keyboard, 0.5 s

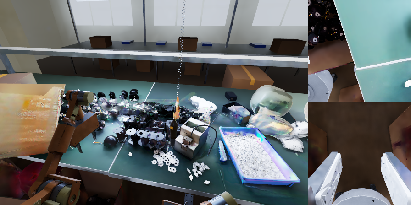R 105 600 241, 11 90 43, 97 1 -25, 29. L -345 566 533, -1 100 0, 44 0 90, 84. Base. Camera 713, -1 52 86, 100 1 0

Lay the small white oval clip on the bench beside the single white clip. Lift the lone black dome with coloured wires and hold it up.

R> x1 L> x1 B 24 -8 0.4
